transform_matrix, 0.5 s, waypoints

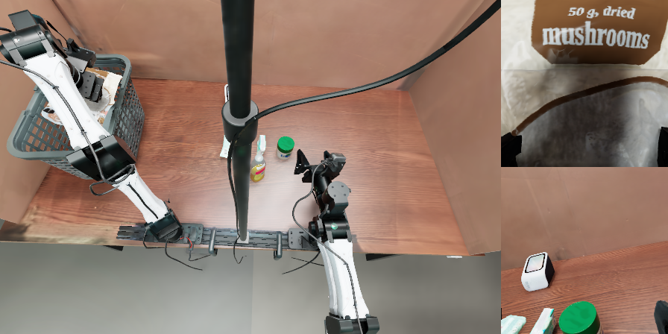R 244 -213 209, 99 17 0, 16 -94 -29, 99. L 326 483 361, 38 30 -88, -2 -94 -33, 72. Camera -159 -11 880, 45 0 -89, 4 -100 2
right matrix: 0.052 0.161 0.986 0.244 -0.289 -0.942 0.169 -0.213 0.956 -0.294 -0.002 0.209; gripper: 0.099
left matrix: 0.927 -0.021 0.376 0.326 -0.141 -0.945 0.295 0.483 0.349 -0.327 -0.879 0.361; gripper: 0.072

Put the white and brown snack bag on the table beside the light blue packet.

right matrix: 0.050 0.162 0.986 0.244 -0.289 -0.942 0.170 -0.213 0.956 -0.294 -0.001 0.209
left matrix: 0.904 0.046 0.426 0.328 -0.106 -0.939 0.327 0.399 0.415 -0.341 -0.844 0.386; gripper: 0.069
